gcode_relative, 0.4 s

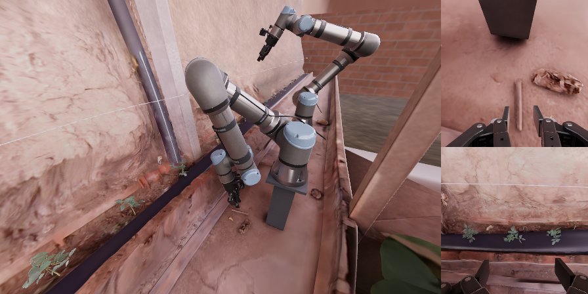R 371 -371 620, 47 -1 -88, -1 -100 1, 88. L 206 353 -33, -36 -6 -93, -17 99 0, 37. Camera 6 959 690, 39 -77 -50, -89 -46 0

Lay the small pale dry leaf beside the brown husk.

T2 G91 G1 X18.7 Y-8.8 Z8.0 A1.7 B-1.0 C1.9 S36.5
